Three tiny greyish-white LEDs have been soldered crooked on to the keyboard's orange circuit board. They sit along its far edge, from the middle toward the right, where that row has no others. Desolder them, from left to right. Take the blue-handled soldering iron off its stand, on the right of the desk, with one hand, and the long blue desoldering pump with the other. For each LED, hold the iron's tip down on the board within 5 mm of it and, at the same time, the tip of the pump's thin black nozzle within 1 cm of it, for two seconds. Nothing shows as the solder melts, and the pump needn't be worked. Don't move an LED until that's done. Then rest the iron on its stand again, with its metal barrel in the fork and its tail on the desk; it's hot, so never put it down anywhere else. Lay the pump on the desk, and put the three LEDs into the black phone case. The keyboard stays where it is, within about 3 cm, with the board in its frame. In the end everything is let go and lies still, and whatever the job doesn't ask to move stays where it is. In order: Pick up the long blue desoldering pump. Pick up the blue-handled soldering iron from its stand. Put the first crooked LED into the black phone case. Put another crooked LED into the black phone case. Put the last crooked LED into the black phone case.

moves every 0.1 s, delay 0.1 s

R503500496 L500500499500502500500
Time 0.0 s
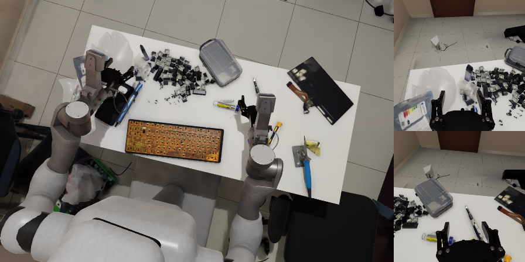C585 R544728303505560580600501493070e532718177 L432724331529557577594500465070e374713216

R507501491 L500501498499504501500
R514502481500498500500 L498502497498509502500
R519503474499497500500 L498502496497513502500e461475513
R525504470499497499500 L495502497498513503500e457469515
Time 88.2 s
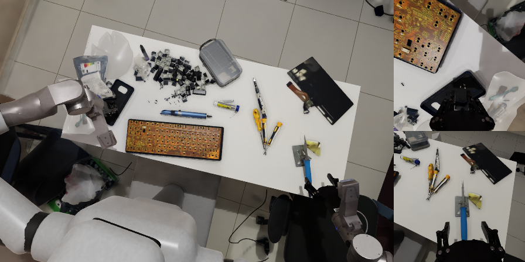C585 R596730237487574566598500518069e572627142 L415748293499600499407499463035e350644260

L512472502501500500525
L509479502501500500513
L507485502
L504492501
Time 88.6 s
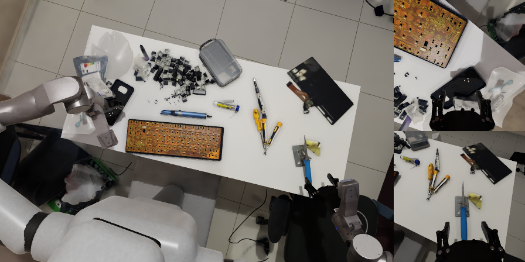C585 R596730237487574566598500518069e572627142 L419739293499600499407499462069e350641260

L502496502e502493501
Le502494501
hold
hold
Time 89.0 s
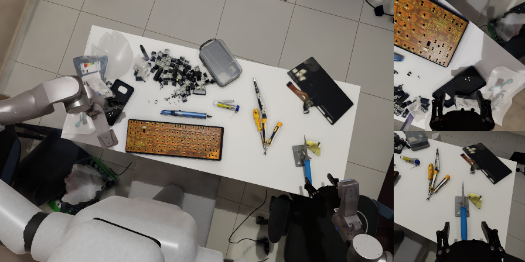C585 R596730237487574566598500518069e572627142 L420738293500600500407499463069e351640260

hold
hold
hold
hold
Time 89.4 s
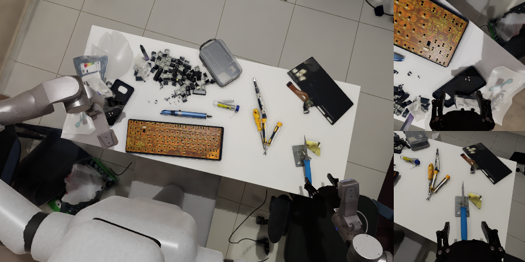C585 R596730237487574566598500518069e572627142 L420738293500600500407500462069e351640260

hold
hold
hold
hold
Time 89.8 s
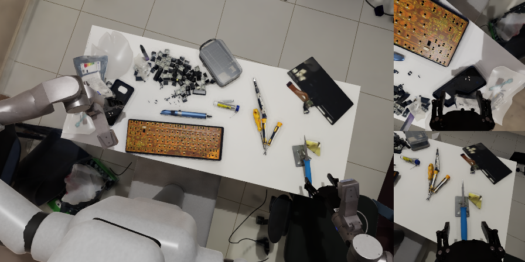C585 R596730237487574566598500518069e572627142 L420737293500600500407500462069e351640260

hold
hold
hold
hold
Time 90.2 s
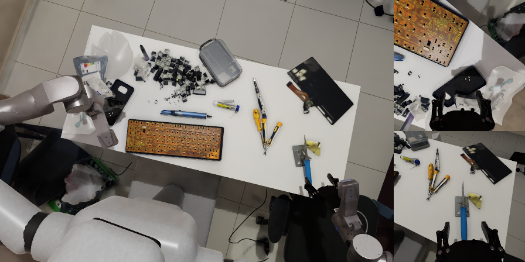C585 R596730237487574566598500518069e572627142 L420738293500600500407500462069e351640260

done
